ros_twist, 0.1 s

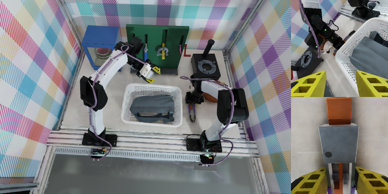R 272 -254 14, 2 1 -100, 0 -100 -1, 35. L 295 -3 264, -24 -81 -53, -68 53 -51, 43. Camera -182 30 944, 46 2 -89, 5 -100 0

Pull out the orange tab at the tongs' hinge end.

right_twist: {linear: {x: -0.028, y: -0.006, z: 0.079}, angular: {x: 0.01, y: 0.07, z: 0.00}}
right_gripper: {position: 0.000}
left_twist: {linear: {x: -0.087, y: -0.039, z: -0.126}, angular: {x: -0.01, y: 0.30, z: -0.18}}
left_gripper: {position: 0.044}
